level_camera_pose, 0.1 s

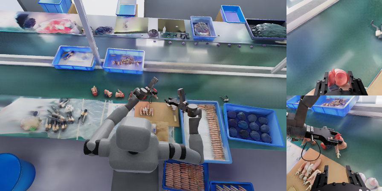R 241 1186 632, -59 52 62, 81 29 51, 40. L 139 1264 769, 51 68 53, 72 0 -69, 46. Camera 1328, 2 87 49, 100 -2 0
R560797408441552562581529551040 L535816442551568553572500431046

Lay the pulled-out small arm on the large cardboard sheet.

R553801409437549560577533554039 L532812439556564553568501426000
